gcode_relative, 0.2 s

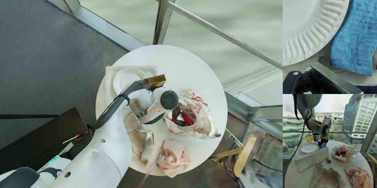R 677 136 166, 4 23 -97, 97 -26 -2, 76. Camera 556 61 912, 8 15 -99, 87 -49 0

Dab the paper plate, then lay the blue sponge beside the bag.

G91 G1 X-0.4 Y-0.2 Z-0.3 A0.0 B-0.1 C-0.2 S71.5
